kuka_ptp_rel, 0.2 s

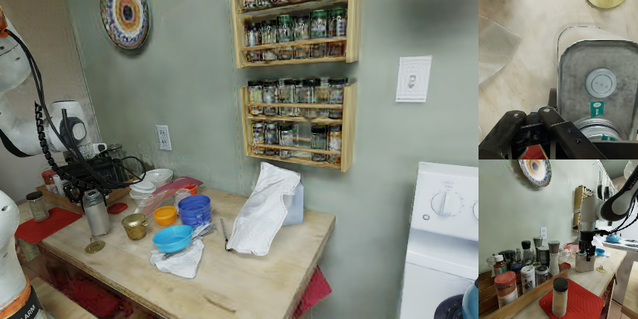R joints 8 1 30 -147 -1 147 -22, 350 269 85, -2 -1 -100, -87 50 1, 61. Camera -79 -613 524, 78 52 -35, 53 -84 -8

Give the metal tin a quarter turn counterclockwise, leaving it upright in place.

PTP_REL {A1 -0.02, A2 0.82, A3 -0.08, A4 -0.22, A5 -0.74, A6 1.02, A7 1.06}
GRIP(20.6)
